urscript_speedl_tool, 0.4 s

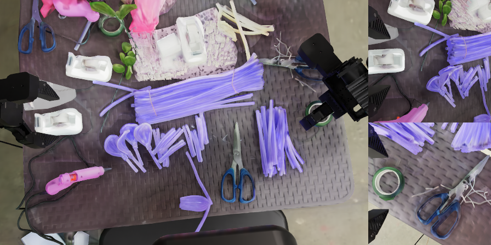R 309 1019 218, 0 100 0, 80 -1 59, 86. L -277 982 193, 42 91 1, 3 0 -100, 79. Camera 1055, 0 98 18, 100 0 0

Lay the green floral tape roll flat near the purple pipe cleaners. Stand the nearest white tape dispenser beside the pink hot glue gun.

speedl(in_tool([0.006, 0.000, 0.045, 0.00, 0.00, 0.00]), a=5) # right
rq_move(60) # right
speedl(in_tool([-0.034, -0.006, 0.068, 0.02, 0.00, -0.01]), a=5) # left
rq_move(79) # left
